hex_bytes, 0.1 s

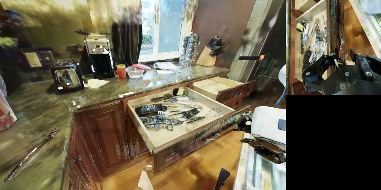R 330 305 258, 14 72 68, 33 61 -72, 36. Camera 336, -1 48 88, 100 3 0

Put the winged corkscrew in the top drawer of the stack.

8008008007F58037FE970
